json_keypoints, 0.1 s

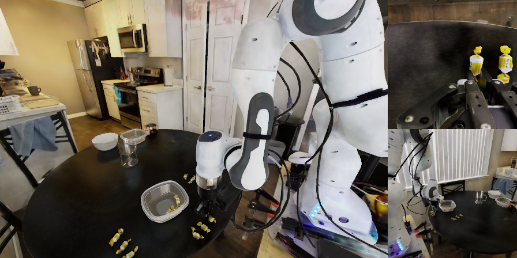R 331 214 25, 0 0 -100, 11 99 0, 13. Camera 139 592 578, 51 -76 -41, -83 -56 0
{"arm": {"points": [330.8, 214.3, 144.7, 328.9, 197.4, 24.7, 332.5, 230.1, 24.6]}}

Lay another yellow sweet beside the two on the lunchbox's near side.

{"arm": {"points": [328.6, 212.8, 138.9, 326.8, 202.2, 18.9, 329.0, 222.5, 18.8]}}
